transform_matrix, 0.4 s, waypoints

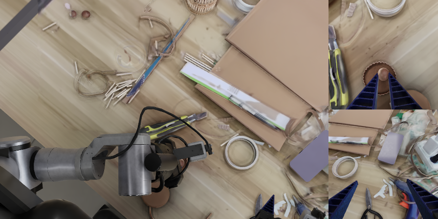R 344 -227 115, 76 19 -62, 23 -97 0, 103. L 269 58 34, 31 -26 -91, -62 -78 0, 22. Camera 171 32 1023, 19 14 -97, 61 -79 0
right matrix: 0.601 0.233 0.765 0.344 0.140 -0.973 0.186 -0.227 0.787 -0.004 -0.617 0.115; gripper: 0.103
left matrix: 0.716 -0.623 0.315 0.269 -0.568 -0.782 -0.257 0.058 0.406 0.005 -0.914 0.034; gripper: 0.022

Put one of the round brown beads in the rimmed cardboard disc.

right matrix: 0.602 0.235 0.764 0.344 0.141 -0.972 0.188 -0.227 0.786 -0.006 -0.618 0.115
left matrix: 0.715 -0.624 0.316 0.268 -0.571 -0.781 -0.251 0.059 0.403 -0.001 -0.915 0.027; gripper: 0.034
